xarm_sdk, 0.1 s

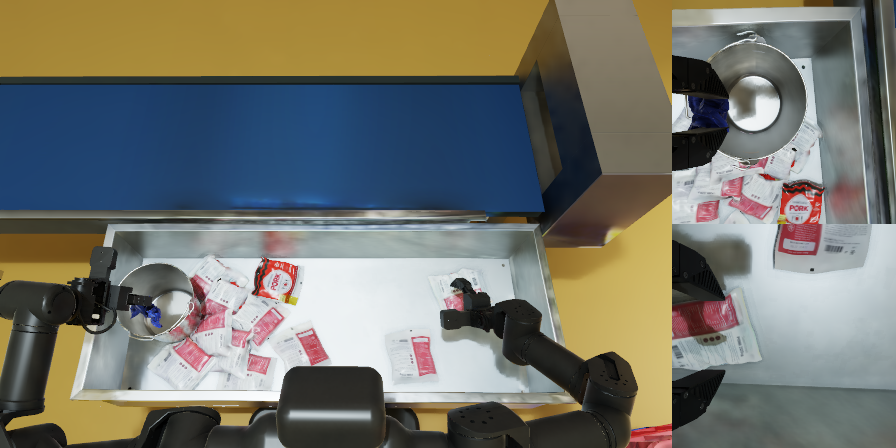R 427 -370 117, 43 17 -89, 89 7 45, 79. L 362 501 330, 23 -2 -97, -9 -100 0, 32. Camera 24 -20 1510, 43 1 -90, 0 -100 -1
right.set_servo_cartesian([427.2, -369.6, 117.2, 153.2, -7.0, 98.1])
right.set_gripper_position(623)
left.set_servo_cartesian([362.3, 501.5, 329.5, -180.0, -13.3, -5.3])
left.set_gripper_position(256)

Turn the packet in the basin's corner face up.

right.set_servo_cartesian([424.4, -419.2, 84.5, 150.5, -1.4, 101.3])
right.set_gripper_position(630)
left.set_servo_cartesian([361.4, 531.2, 322.7, -179.6, -10.1, -1.6])
left.set_gripper_position(0)
